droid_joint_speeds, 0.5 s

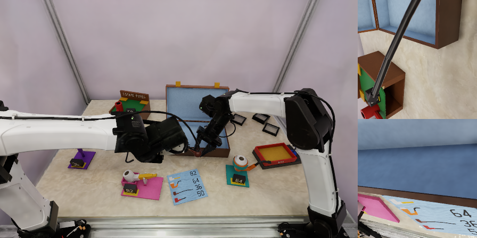R joints 37 124 98 -61 -36 56, 274 -58 86, -33 50 -80, -37 -85 -38, 29. L joints -70 95 76 -51 -43 31, 230 97 190, 73 -1 -68, -68 7 -73, 41. Camera -172 28 638, 76 -1 -65, -1 -100 1

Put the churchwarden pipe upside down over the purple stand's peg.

[0.00, 0.00, 0.00, 0.00, 0.00, 0.00, 1.00, -0.11, 0.05, -0.20, 0.60, -0.06, 0.64, 0.55]
